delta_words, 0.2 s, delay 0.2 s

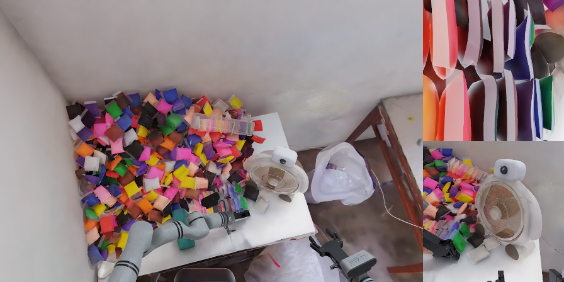R 398 1094 180, -32 56 76, 92 -1 39, 64. L 170 1287 301, 65 71 26, 71 -69 14, 0. Camera 1300, 1 89 45, 100 -1 0

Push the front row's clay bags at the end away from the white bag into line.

L right 5 up 2 away 9 tipnear 3 ccw 1 tipright 1
